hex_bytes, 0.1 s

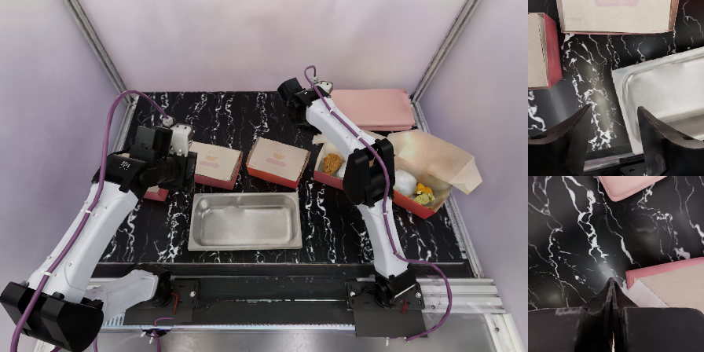R 164 743 611, 47 72 52, 85 -20 -49, 0. L -224 662 377, 14 81 57, 97 0 -24, 49. Camera 853, -1 86 51, 100 1 0

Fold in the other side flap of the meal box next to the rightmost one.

7D28417DD8547BF733FFF8008008008008008006EC
